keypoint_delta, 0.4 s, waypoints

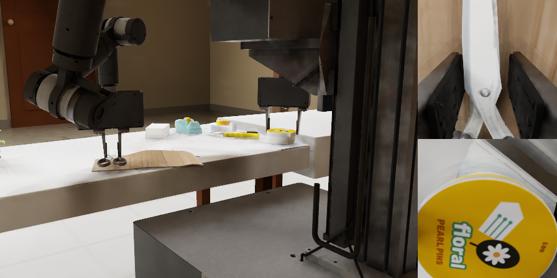R 230 225 1326, -1 100 0, 94 1 -35, 85. L -241 243 1045, -1 100 5, 97 0 23, 25. Camera 265, 0 19 98, 100 0 0

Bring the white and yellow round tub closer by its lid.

R500500500507500498494500503 L500500500504500501495500499
